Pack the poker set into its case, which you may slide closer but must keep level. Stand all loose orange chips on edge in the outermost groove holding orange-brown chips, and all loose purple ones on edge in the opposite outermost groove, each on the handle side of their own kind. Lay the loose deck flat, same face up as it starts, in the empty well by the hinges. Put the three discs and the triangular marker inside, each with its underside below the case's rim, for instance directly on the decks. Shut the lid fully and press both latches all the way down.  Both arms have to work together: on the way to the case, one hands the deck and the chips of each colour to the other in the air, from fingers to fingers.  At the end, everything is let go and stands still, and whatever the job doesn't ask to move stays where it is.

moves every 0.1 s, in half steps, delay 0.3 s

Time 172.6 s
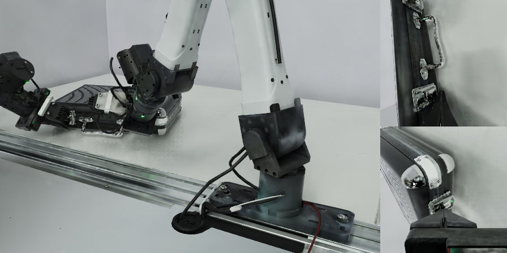C518 R469567468473555579484578440000 L424572477564563544466575443000

R525544509494508490500 L503496506
R525544509494508490500 L503496506
R525544509494508490500 L503494504
R525544509494508490500 L503494502
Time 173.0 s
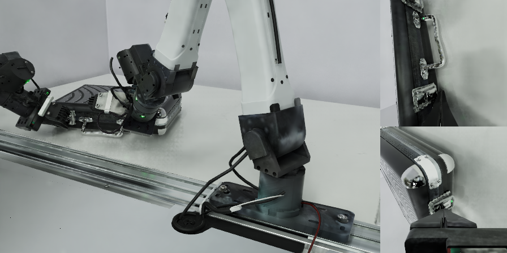C518 R469567468473555579484578440000 L424572477564563544465575443000

R525544509494508490500 L503494502
R525544509494508490500 L503494502
R525544509494508490500 L503494502
R526544507494508490500 L503496502
R526544507494508490500 L503496502
R526544507494508490500 L503496502
R526544507494508490500 L502496501
R525544509494508490500 L502496501
R526544507494508490500 L502496501
R526544507494508490500 L503496502
R526544507494508490500 L502496501
R526544507494508490500 L502496501
R526544507494508490500 L502496501
R526544507494508490500 L502496501
R526544507494508490500 L502496501
R526544507494508490500 L502496501
R522530498494508490500 L502496501
R518516489494508490500 L503496499
R519510483492508489500 L503496499
R522504478492508489500 L503496499
